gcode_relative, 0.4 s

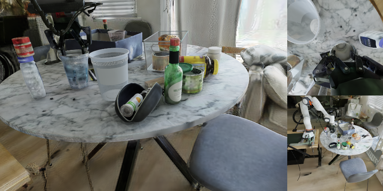R 433 -92 107, 0 -1 -100, -68 73 -1, 58. Camera 98 -650 262, 69 56 -46, 60 -80 -6

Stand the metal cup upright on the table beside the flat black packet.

G91 G1 X0.3 Y-0.2 Z0.5 A0.4 B0.2 C0.3 S51.4
